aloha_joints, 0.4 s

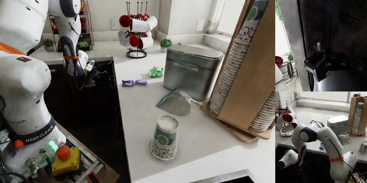R joints 23 42 13 -115 -91 119 61, 562 201 -120, 60 -56 -57, -42 39 -82, 14. Camera -64 -502 407, 68 48 -55, 58 -81 0
[0.400, 0.737, 0.234, -2.014, -1.594, 2.074, 1.073, 0.16]

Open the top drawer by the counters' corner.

[0.459, 0.737, 0.290, -2.036, -1.526, 2.001, 1.105, 0.00]
